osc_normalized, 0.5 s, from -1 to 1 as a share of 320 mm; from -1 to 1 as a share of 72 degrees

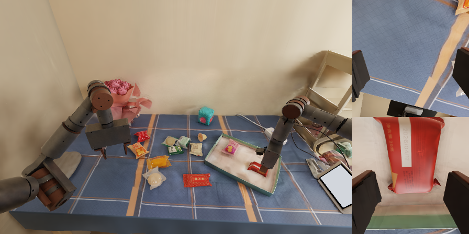R 626 -390 49, 1 0 -100, 82 -57 1, 52. L 615 248 124, 0 0 -100, 34 -94 0, 72. Base. Camera 144 0 639, 82 1 -58, 1 -100 1

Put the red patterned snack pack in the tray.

[0.000, 0.000, 0.067, -0.001, 0.001, 0.001, -0.99, 0.000, 0.000, 0.000, 0.000, 0.000, 0.000, -1.00, 0.000, 0.000, 0.000]
